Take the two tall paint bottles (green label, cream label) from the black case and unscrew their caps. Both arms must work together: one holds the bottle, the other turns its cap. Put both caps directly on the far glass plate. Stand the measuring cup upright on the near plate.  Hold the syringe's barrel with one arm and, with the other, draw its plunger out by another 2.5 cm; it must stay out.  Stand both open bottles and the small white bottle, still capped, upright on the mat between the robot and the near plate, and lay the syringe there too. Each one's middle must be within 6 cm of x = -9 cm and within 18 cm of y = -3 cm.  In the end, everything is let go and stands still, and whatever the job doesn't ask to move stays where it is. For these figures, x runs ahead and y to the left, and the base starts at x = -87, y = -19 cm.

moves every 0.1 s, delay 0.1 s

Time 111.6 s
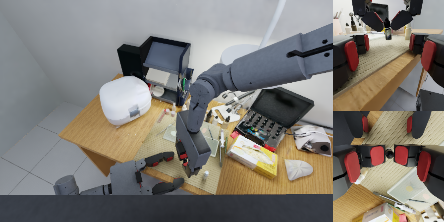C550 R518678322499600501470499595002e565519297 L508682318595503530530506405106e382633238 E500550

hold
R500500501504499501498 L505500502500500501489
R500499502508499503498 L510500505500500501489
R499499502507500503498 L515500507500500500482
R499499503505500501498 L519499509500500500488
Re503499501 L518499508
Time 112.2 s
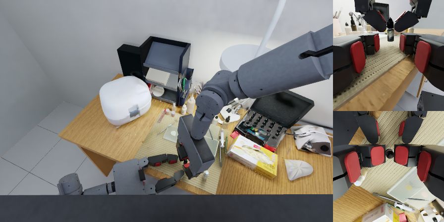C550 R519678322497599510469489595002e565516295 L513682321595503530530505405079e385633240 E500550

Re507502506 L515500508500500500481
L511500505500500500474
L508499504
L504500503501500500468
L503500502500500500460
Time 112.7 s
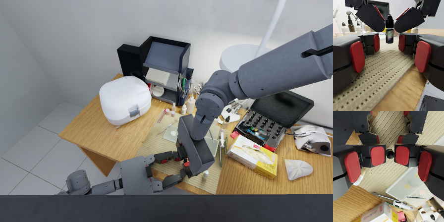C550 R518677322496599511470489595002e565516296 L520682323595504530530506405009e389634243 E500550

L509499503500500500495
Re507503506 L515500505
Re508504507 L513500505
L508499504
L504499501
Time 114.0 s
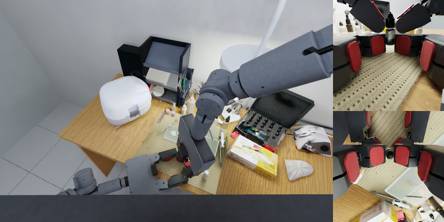C550 R520678323497599511469489594002e567517297 L524682326595504531530506405033e392634245 E500550

L493500498500500500540
L489500496500500500516
L489501496500500500505
L491501496
L498500498500500500493
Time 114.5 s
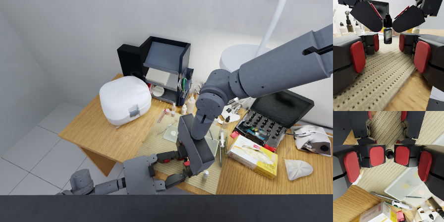C550 R519678323497599511469488594002e567517297 L521682323595503530530506405053e391634244 E500550

L503500500500500500490
L503500501500500500460
L502500501499499500461
L509500503500499500489
L516501505
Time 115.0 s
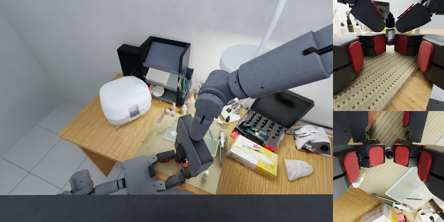C550 R518678322496599511469489594002e567517297 L523682324595504531531506405002e392634244 E500550

L513499505
L508499503
L504500502
hold
hold
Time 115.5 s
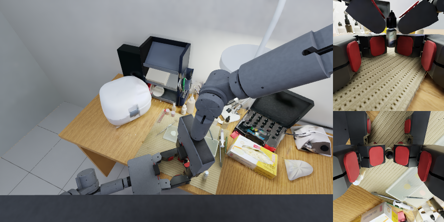C550 R519678322497599511469489594002e568517298 L526682326595504531531506405001e395634246 E500550

hold
R500500500499482500498
R500500500499464500498
R501500501499458500498
R501499502499458500498
R501500501499459499498
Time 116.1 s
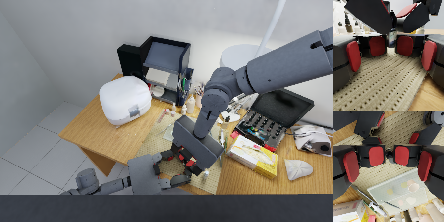C550 R519678322492600505417491555002e577522304 L526682326595504531531506405001e395634246 E500550

R501500501500459499498
R501500500500458499498
R501500501500458499498
R501500501500459499498
R500500501500459499498
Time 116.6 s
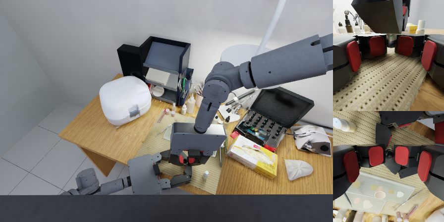C550 R519677323492600500401492486002e583529309 L526682326595504531531505405001e394634246 E500550

R500500500500458499498
R499500500500458499498 Le495499503
R499500501500477499498 Le495499503
R500500500500495500498
L499500499500500500540
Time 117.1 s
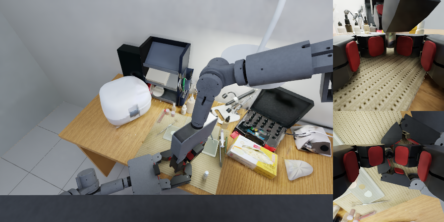C550 R519677323494600496422493438002e583535311 L526682326595504531531505405001e393634246 E500550

L498500499500501500540
L494500498500500500540
L490500497499500500540
R500496500e503503502 L483501494499500500540
R500492500e504501501 L478500493499500500531
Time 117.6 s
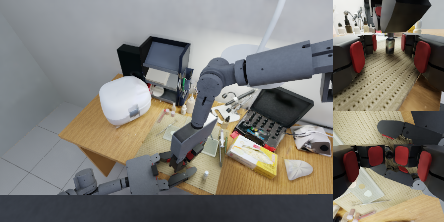C550 R519676324494600497422493438002e584534311 L522682324595503530530506405095e389634244 E500550

R500488500 L478500492499500500522
R501484500 L478501492499500500506
R500485500 L479500493
R500487500 L481500493
R500493500 L490500496
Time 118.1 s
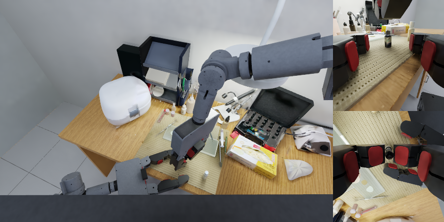C550 R519670323494600497422494438002e585532310 L511682320595504530530506405106e383633241 E500550

L497500499
hold
hold
R499499506503507500498
R498499512505513500498
R494497527511526501498
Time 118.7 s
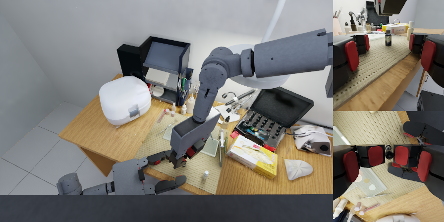C550 R518669327494600503412496452002e582528308 L510682320595504530530505405106e382633240 E500550

R494496539516538502498
R499497550517537502498
R506500558517534501498
R513503559514526500498
R518505558510518499498
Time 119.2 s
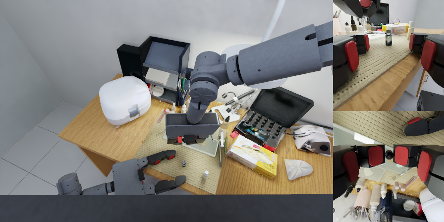C550 R519669352501595531400499507002e571524303 L510682320595504530530505405106e382633240 E500550

R523506557508513499498
R525508554507510499498
R524509552506509499498
R522510549506508499498
R515516532503505499498
